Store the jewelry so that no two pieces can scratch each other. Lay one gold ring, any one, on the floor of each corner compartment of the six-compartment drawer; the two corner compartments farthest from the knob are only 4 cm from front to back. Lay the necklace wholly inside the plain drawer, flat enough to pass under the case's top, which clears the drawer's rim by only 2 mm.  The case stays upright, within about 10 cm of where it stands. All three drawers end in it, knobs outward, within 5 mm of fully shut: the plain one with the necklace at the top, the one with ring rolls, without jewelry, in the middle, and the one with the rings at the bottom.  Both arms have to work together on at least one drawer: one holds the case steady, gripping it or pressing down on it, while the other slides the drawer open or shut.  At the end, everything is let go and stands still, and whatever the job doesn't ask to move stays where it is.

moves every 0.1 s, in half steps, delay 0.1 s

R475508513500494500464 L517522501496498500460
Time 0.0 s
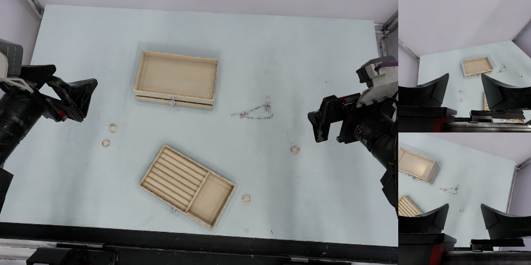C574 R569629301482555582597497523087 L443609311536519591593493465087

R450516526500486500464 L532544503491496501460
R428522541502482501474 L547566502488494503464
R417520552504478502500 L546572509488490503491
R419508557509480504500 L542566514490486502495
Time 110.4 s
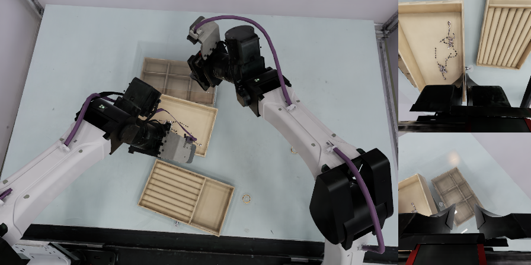C574 R498656341433551555562498578050 L474668292538593500473511404004

R518578477479504487500 L501520513492500499497
R520578478479504487500 L502520512492500499497
R520578478479504487500 L501516518493500497497
R520578478479504487500 L502512520494500498497
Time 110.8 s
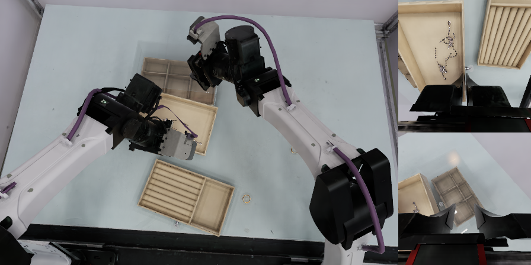C574 R498656341433551555562498578050 L474668292537593498473509404004

R518578477479504487500 L503510523
R520578478479504487500 L502508520
R520578478479504487500 L500504520
R520578478479504487500 L501504518
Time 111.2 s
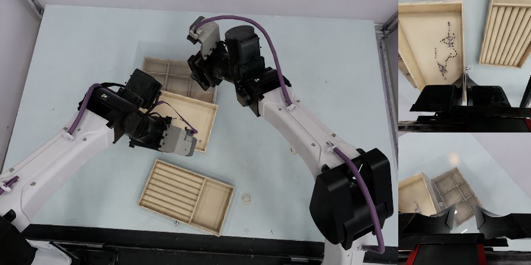C574 R498656341433551555562498578050 L474667293537593497473507404004

R518578477479504487500 L498500521
R518578477479504487500 L497498523
R518578477479504487500 L497498523
R520578478479504487500 L492498525
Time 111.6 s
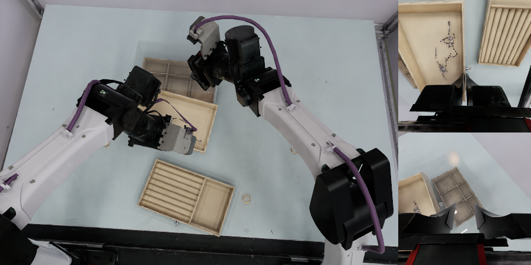C574 R498656341433551555562498578050 L474666293537593495473505404004

R520578478479504487500 L488498528
R520578478479504487500 L486500529505496498497
R520578478479504487500 L482500532505494498497
R518578477479504487500 L485502531507494499497
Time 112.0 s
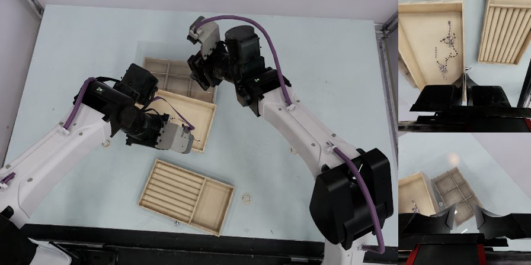C574 R498656341433551555562498578050 L472666294538592494474505404004

R520578478479504487500 L488504528504494500497
R518578477479504487500 L492504523504496500497
R520578478479504487500 L494504524504496500497
R518578477479504487500 L495504522504496500497
R520578478479504487500 L495504522504496500497
R520578478479504487500 L495504522504496500497
R520578478479504487500 L495504522504496500497
R518578477479504487500 L495504522504496500497
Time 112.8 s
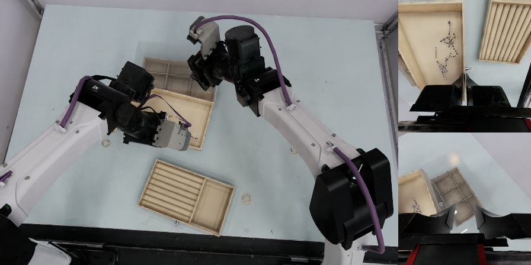C574 R498656341433551555562498578050 L471666295538592495475505403004

R518578477479504487500 L498504519
R518578477479504487500 L499504517
R520578478479504487500 L498504514
R521578476478504486500 L498504510
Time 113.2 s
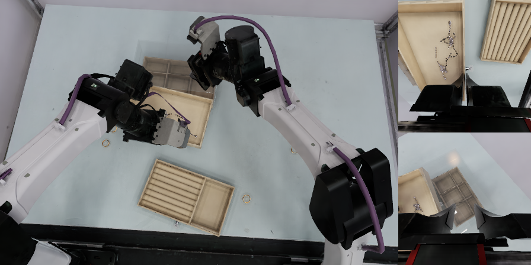C574 R498656341433550555563498578050 L471666296539592496476506403004

R521578476478504486500 L498502506
R519578476478504486500
R519578476478504486500
R521578476478504486500
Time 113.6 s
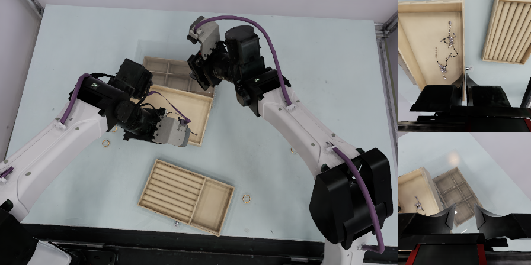C574 R498656341433550555563498578050 L471666297539592497476507403004

R521578476478504486500 L496502505
R521578476478504486500 L494506508
R519578476478504486500 L498506510500494500497
R519578476478504486500 L503504508500492500497
R519578476478504486500 L505504504499490502497
R521576476479504487500 L507502503497488501497
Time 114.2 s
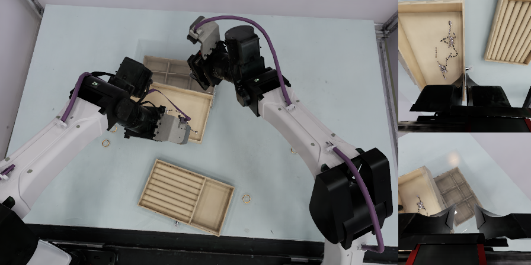C574 R498656341433550555563498578050 L472667299539592499477508403004

R520574478479504487500 L509500504497486501497
R521574476479504487500 L512500503497486501497
R519576476479502487500 L512498498496488498497
R519574476479502487500 L510496496496490494497
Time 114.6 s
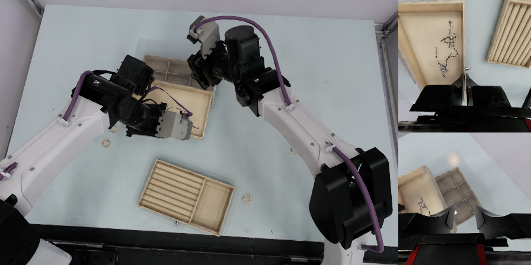C574 R498656341433550555563498578050 L473666300540592501481509402004

R519576476479502487500 L509494493495492491497
R520576474478502486500 L511492494496494490497
R520576474478502486500 L511492494495494491497
R518576473479502487500 L513492495495494491497
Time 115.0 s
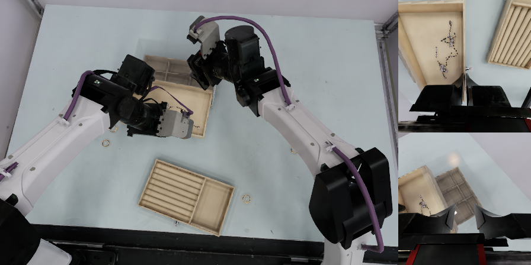C574 R498656341433550555563498578050 L473666301540592501482509402004

R517574475479502487500 L514492497495494491497
R517576475479502487500 L517490501493494491497
R520576474478502486500 L517490505492494492497
R520576474478502486500 L517492507493496497497
R519576476478502486500 L516494504492498499497
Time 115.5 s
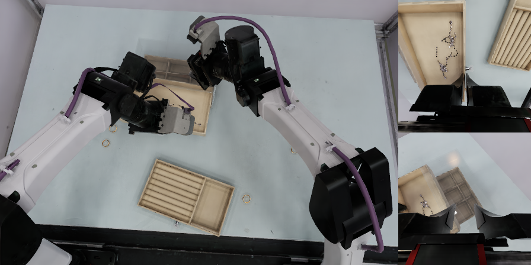C574 R498656341433550555563498578050 L474666303541591502485508401004

R517574475479502487500 L514494502489500500497
R517574475479502487500 L512496497491502501497
R517574475479502487500 L511496494491502501497
R519576476479502487500 L510498491488504502497
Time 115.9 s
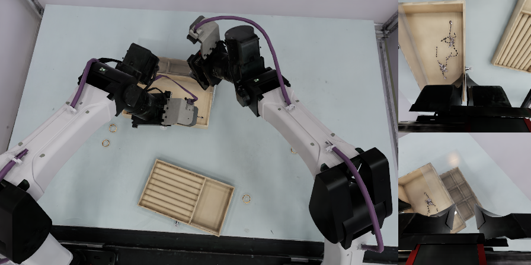C574 R498656341433550555563498578050 L475665306540592501487507401004

R519576476479502487500 L509498489488504502497
R520574474478502486500 L507498488491504501497
R518576473478502486500 L506500481492504499497
R518574473479502487500 L506498476492506499497
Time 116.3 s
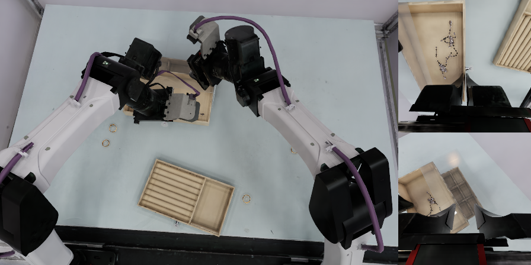C574 R498656341433550555563498578050 L476665308540592500488506401004

R518574473479502487500 L506500476492506499497
R519576476479502487500 L506498476492506499497
R520576474478502486500 L506500476494506499497
R520576474478502486500 L505500478494504499497
R518576473478502486500 L506500481494504499497
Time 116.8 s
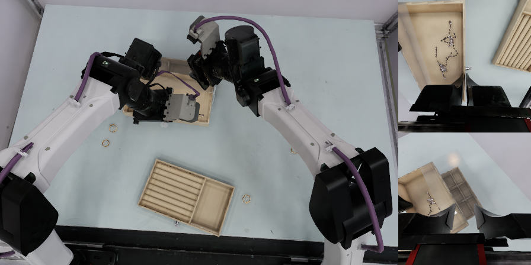C574 R498656341433550555563498578050 L476665307539592499487505401004

R517574475479502487500 L505500483494502498497
R517574475479502487500 L504500486
R519576476479502487500 L504498491
R519574476479502487500 L503498493
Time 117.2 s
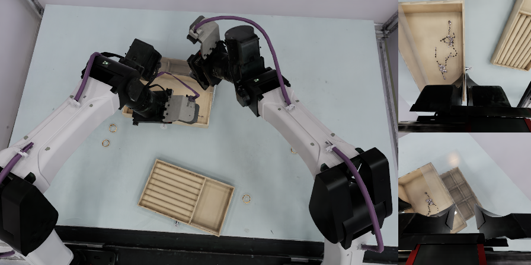C574 R498656341433550555563498578050 L475665306539592497486503401004

R519574476479502487500 L504500495
R518576473478502486500 L502498496
R518576473478502486500 L502500496
R518574473479502487500 L502500496
R519574476479502487500
R519574476479502487500
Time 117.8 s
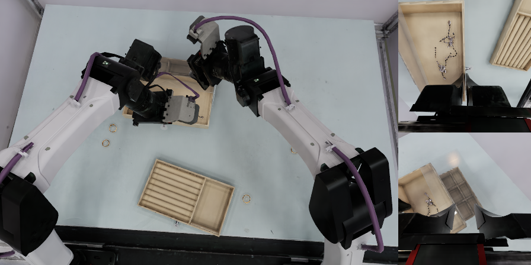C574 R498656341433550555563498578050 L475665305539592497486502401004

R520574474478502486500
R518574473479502487500
R518574473479502487500
R517576475479502487500
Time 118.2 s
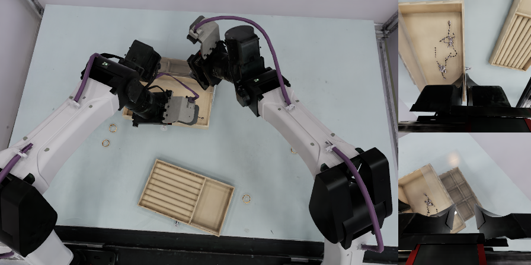C574 R498656341433550555563498578050 L475665305540592497487502401004

R520576474478502486500
R520576474478502486500
R520576474478502486500
R518574473479502487500 L501498503502502501519
R517574475479502487500 L501498503502502501519
R517574475479502487500 L501500503502502501517
R520576474478502486500
R520576474478502486500 L497506497
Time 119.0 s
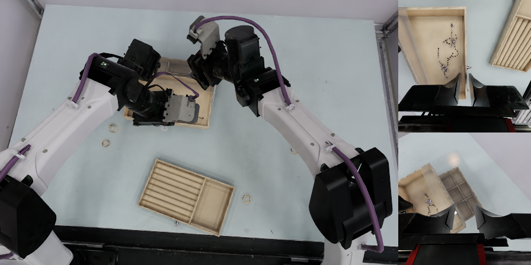C574 R498656341433550555563498578050 L476664306541591498487504401021

R519574476479502487500 L495506496
R517574475479502487500 L494506498
R517574475479502487500 L494506498
R517574475479502487500 L494506498
R519574476479502487500 L494486498
R519574476478502486500 L494466498
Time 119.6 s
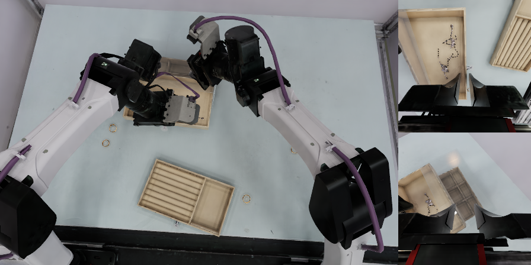C574 R498656341433550555563498578050 L476664305541591498486504401021

R520576474478502486500 L494452498497492501529
R518574473479502487500 L496446498497486497529
R517574475479502487500 L493466486496472490521
R518576473479502487500 L493478480496460483500
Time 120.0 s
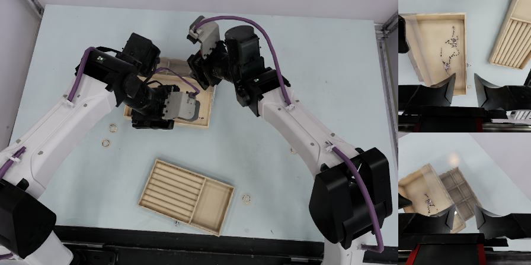C574 R498656341433550555563498578050 L476659305541591498488503401050

R520576474478502486500 L497484477497450477500
R520576474478502486500 L501490483499446471500
R520576474478502486500 L504494495503442468500
R518574473479502487500 L504498502503440467500
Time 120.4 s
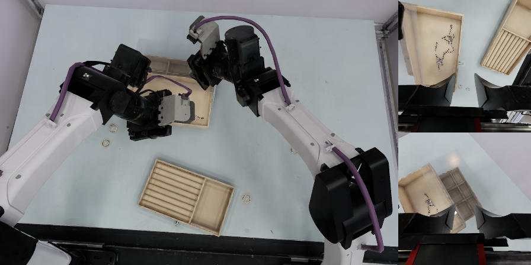C574 R498656341433550555563498578050 L475658298548588505509501400050

R517574475479502487500 L504496506508440466500
R517574475479502487500 L507492509510440465500
R520576474478502486500 L506490511512440466500
R520576474478502486500 L507488514514438467500
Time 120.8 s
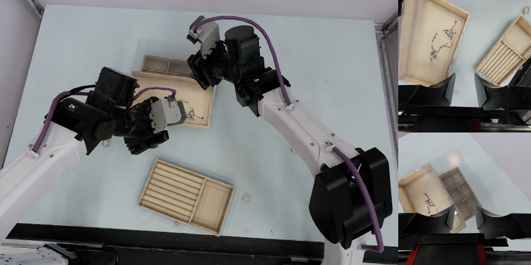C574 R498656341433550555563498578050 L474660294554582519534500406050

R519574476479502487500 L506488518518438468500
R517574475479502487500 L504490517521438470500
R518574473479502487500 L501488518522436473500
R517574475479502487500 L506486518524438473500
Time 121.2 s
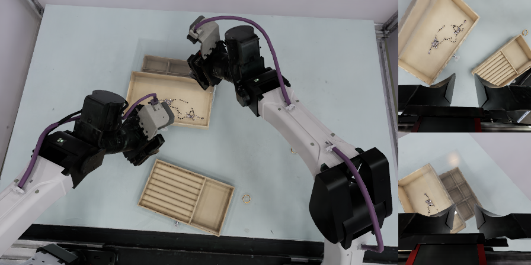C574 R498656341433550555563498578050 L473661290556574537557499418050

R519576476478502486500 L507486525526436474500
R520576474478502486500 L505488530528436475500
R519574476479502487500 L505494539530434476500
R517574475479502487500 L506496546529432478500
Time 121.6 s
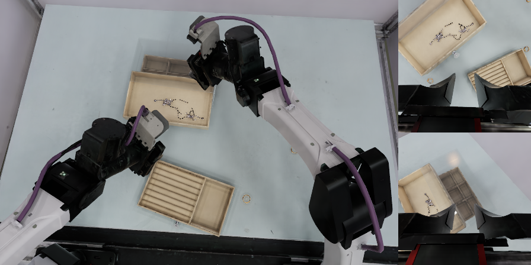C574 R498656341433550555563498578050 L474663288550567555574500433050

R518574473479502487500 L508494553531430478500
R517574475479502487500 L507492555533432479500
R518576473478502486500 L502492551527444483500
R520576474478502486500 L496498546524448484500
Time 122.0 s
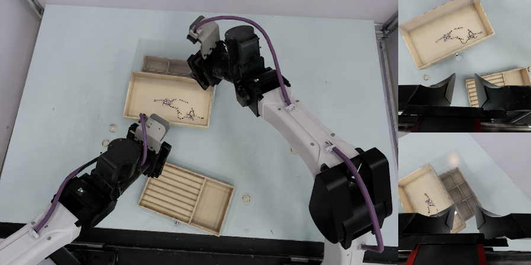C574 R498656341433550555563498578050 L477665291539558572587502451050

R519574476479502487500 L495496543523450486500
R519574476479502487500 L496500540525450487500
R518574473479502487500 L496500531520460489500
R518576473478502486500 L494500530520458489500
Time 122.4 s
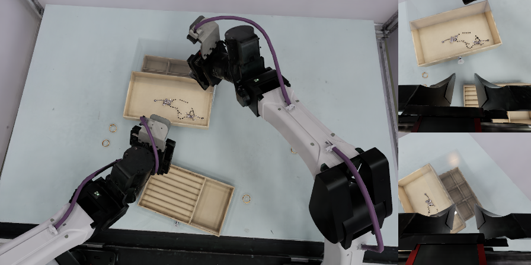C574 R498656341433550555563498578050 L478666293528552581594503466050

R518576473478502486500 L491496531522458490500
R519574476479502487500 L493498527519464491500
R519574476479502487500 L492496523515472491500
R519574476479502487500 L488488523513478490500
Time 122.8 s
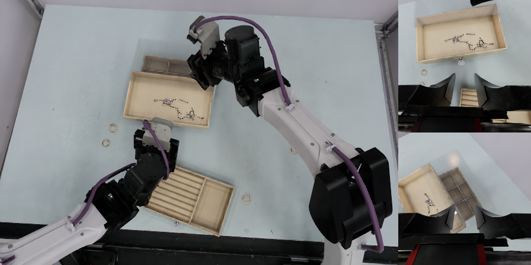C574 R498656341433550555563498578050 L478667294519548585597504476050

R517574475479502487500 L490488519512482492500
R518574473479502487500 L490490518509486493500
R518574473479502487500 L491492516509486493500
R520576474478502486500 L492496514507488494500
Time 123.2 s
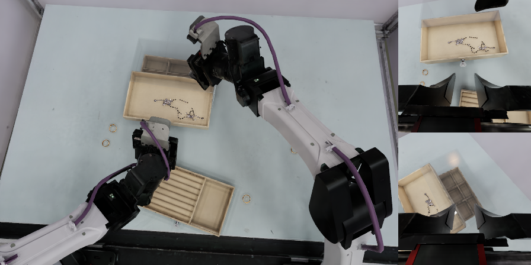C574 R498656341433550555563498578050 L478666296517545588598502480050

R520576474478502486500 L495500507503492497500
R520576474478502486500 L497502503
R518576473479502487500
R517574475479502487500
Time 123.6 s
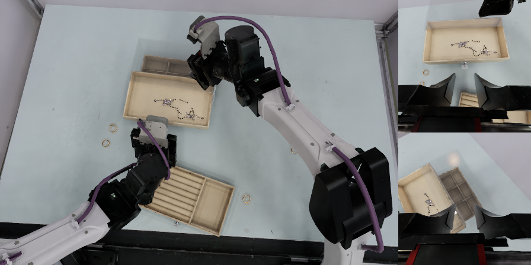C574 R498656341433550555563498578050 L477665297514543589599500484050

R517574475479502487500
R520576474478502486500
R520576474478502486500
R519574476479502487500
R517574475479502487500
R517574475479502487500
R518576473479502487500
R520576474479502487500
R520576474478502486500
R520576474478502486500
R518576473478502486500 L502502510
R517574475479502487500 L504502521
R517574475479502487500 L508502532500500500500
